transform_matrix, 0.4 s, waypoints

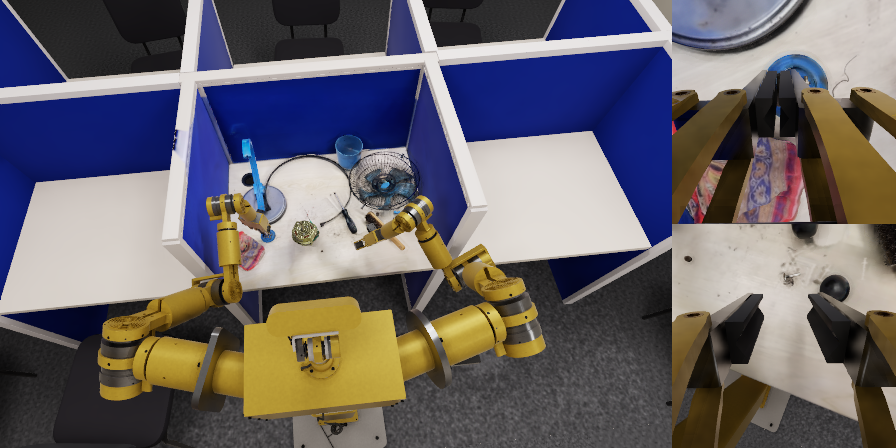R 436 -168 76, 26 26 -93, 34 -93 -17, 35. L 556 214 32, 22 -3 -97, -36 -93 -5, 3. Camera -176 -34 1444, 46 -3 -89, -10 -100 -2
right matrix: 0.904 0.338 0.260 0.436 0.271 -0.926 0.263 -0.168 0.329 -0.167 -0.929 0.076; gripper: 0.035
left matrix: 0.908 -0.355 0.221 0.556 -0.357 -0.933 -0.034 0.214 0.219 -0.048 -0.975 0.032; gripper: 0.003

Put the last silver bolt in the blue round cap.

right matrix: 0.904 0.339 0.260 0.436 0.271 -0.926 0.263 -0.168 0.329 -0.167 -0.929 0.076; gripper: 0.037
left matrix: 0.908 -0.359 0.215 0.556 -0.360 -0.932 -0.034 0.213 0.213 -0.046 -0.976 0.027; gripper: 0.018
